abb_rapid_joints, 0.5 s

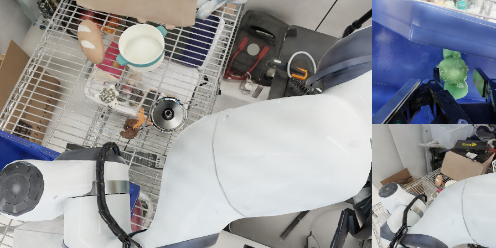R joints 36 67 -9 -65 8 137 101, 686 382 33, 12 2 -99, 95 28 12, 49. Camera 433 325 758, 11 -27 -96, -93 -38 0
MoveAbsJ [35.8,67.0,-9.2,-65.0,8.0,137.2,100.6], vmax, fine, tool0;
g_MoveTo 49.4;

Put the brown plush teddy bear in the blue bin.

MoveAbsJ [32.9,54.6,-7.2,-71.2,10.2,133.3,96.5], vmax, fine, tool0;
g_MoveTo 49.1;
